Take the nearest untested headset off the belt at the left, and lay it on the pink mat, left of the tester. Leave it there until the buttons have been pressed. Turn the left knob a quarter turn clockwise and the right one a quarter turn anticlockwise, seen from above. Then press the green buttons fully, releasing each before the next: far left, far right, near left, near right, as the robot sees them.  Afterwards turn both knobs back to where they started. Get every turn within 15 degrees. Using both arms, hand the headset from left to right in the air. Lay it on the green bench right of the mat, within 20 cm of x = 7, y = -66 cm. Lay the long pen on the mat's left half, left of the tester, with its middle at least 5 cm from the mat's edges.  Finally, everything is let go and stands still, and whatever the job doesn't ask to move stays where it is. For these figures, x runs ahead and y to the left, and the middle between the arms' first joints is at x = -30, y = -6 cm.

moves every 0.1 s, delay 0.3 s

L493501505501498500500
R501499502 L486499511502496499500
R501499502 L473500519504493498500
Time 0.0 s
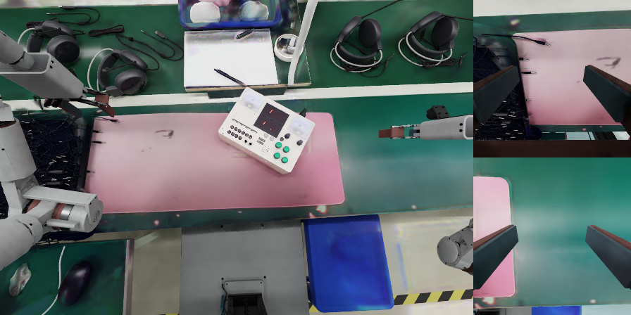C578 R612625294499596526600500503079e629612218 L407624305499600495600501503079e401601245

L461501528506490497500
L462502533505489497500
L467502537505489497500
L478502543506488497500
L487502548506488498500
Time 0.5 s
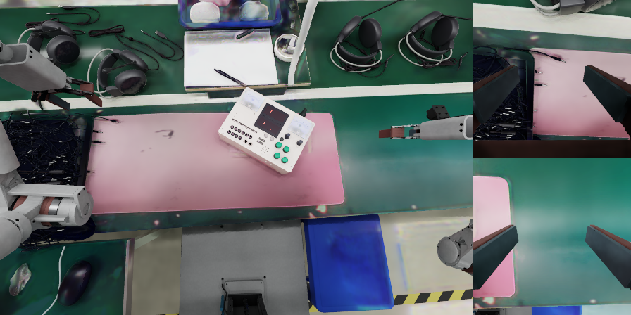C578 R612625294499596526600500503079e629612218 L395626314502600500599498515079e397598246

L497502550506489498500
L503503550506489497500
L503501536504492498500
L501499522503496499500
L499499511
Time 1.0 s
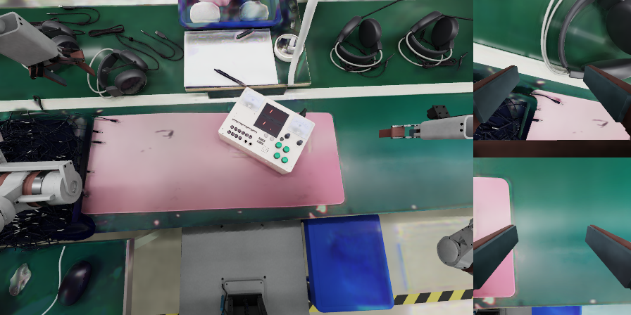C578 R612625295499596527600500503079e629612218 L387629339506599511593491536079e395592254

L498497504
L498497502
L498497502
L499497502
L499497502
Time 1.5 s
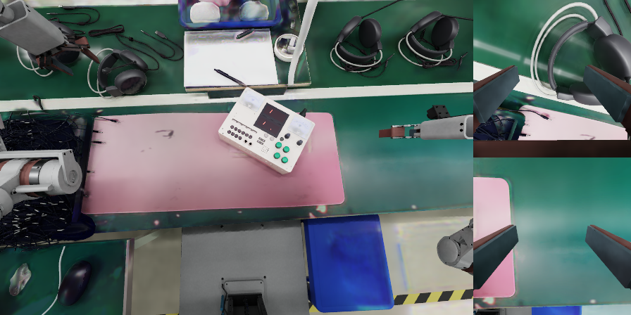C578 R612624295499596527600500503079e629612218 L388630347506599514591488540079e397588258

L499498501
hold
L500501500498500499493
L500504499497500498493
L500506499495501498477
L501509498493502497481
L501509498493502497472
L501509498494502497483
L501513499495501498483
L502517499496501499493
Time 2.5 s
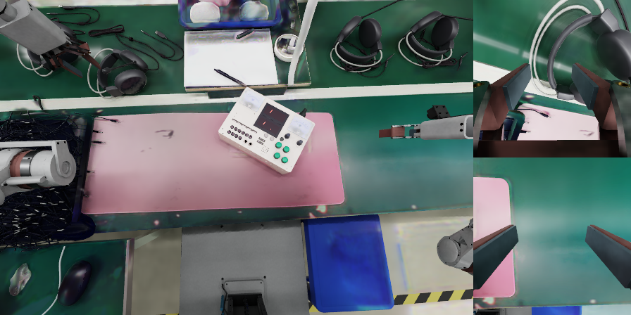C578 R612624295499596527600500503079e629612218 L388633347511599506591488540050e396584262

L503521499
L504525500
L503519499
L502513498
L501507500500500500470
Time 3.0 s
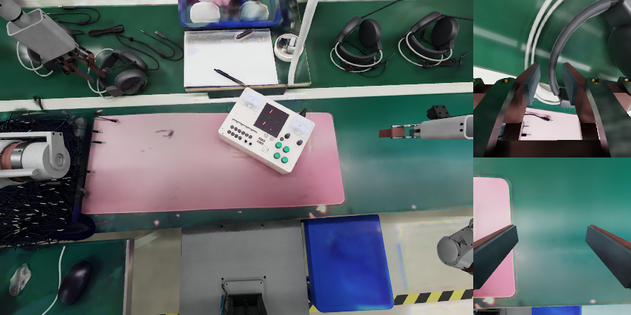C578 R612624295499596527600500503079e629612218 L389642346514599499591488540030e396582264

L501502500500500500470
L500501500500500500484
L500500500500500500492
L500500500500500500492
L500500500500500500492
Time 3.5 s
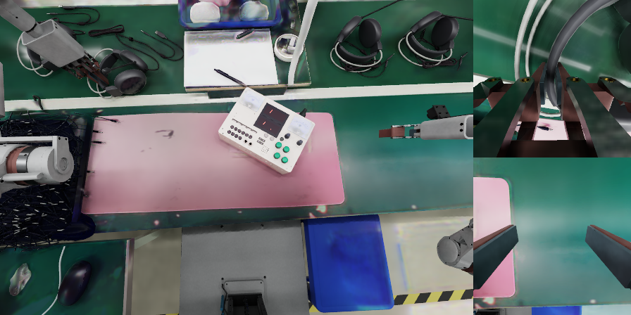C578 R612624295499596527600500503079e629612218 L390646346514599499591487539010e396583263

R496499500500501500500 L500492498
R492498500499502500500 L500485498
R481497500498504501494 L500471496
R472495501497506501494 L501460493
R464492502497507501490 L507466486501505500492
R459490503497508501493 L513474477501508500492
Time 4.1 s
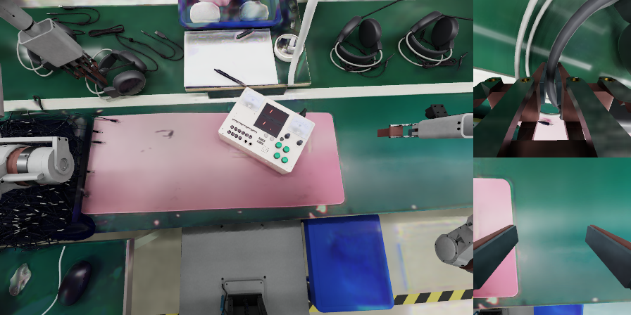C578 R609624295499597525600500501079e627612221 L390643344514599498591488539010e396584262

R456490502496508502490 L522488466501512500492
R456490502496508502493 L529500457500517500492
R456492502496508501490e468492522 L532505452500518500492
R455493502496508501493e467491519 L532506452500518500492
R457495502496508501490 L532507451500519500492
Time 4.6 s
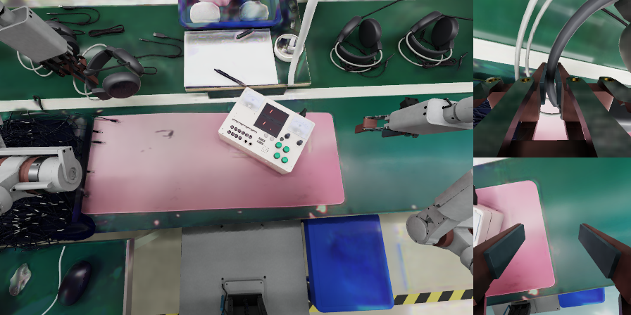C578 R590620294501598518599502484064e610610233 L397629332513599497596488526009e398589258

R456497501496508502494 L533506451500519500492
R455500501496508502491 L533506450500518499492
R455502501496508502493 L533506451500518499492
R455502500496508502490 L528512458500516500492
R456501500495508501493 L523517464500514500492
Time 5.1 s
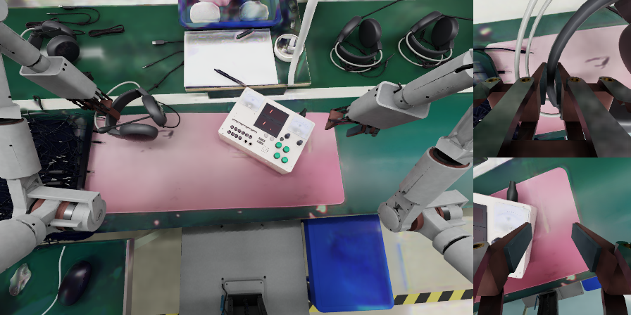C578 R566618294501600509594502467050e591606241 L415631306511599492599488491009e404602242

R461501500496507501492e477490506 L513526479500507500492
R467501500497506501495e485492505 L504534494
R479501500498504501500 L500524497
R487500500 L499511498e505503494
R494500500 L500504500e507502498
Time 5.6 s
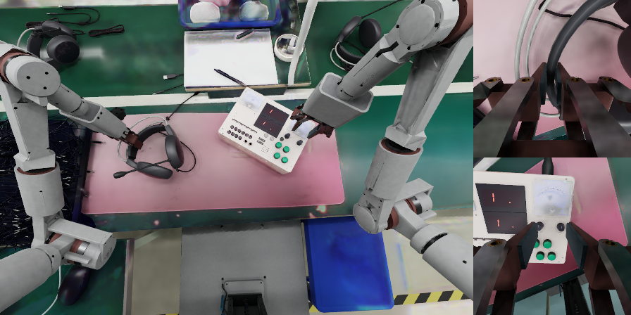C578 R544619294500600501588500452036e574602242 L428640289510599491594487468009e407611228

Re504499504 L502501499
Re505500504
hold
hold
hold
